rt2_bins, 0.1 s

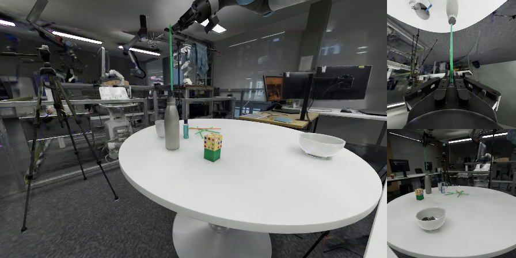R 750 289 513, 25 77 -58, -95 30 -1, 7. Camera 175 566 270, 81 -52 -26, -54 -84 1

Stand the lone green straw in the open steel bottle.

0 128 128 125 128 128 128 255
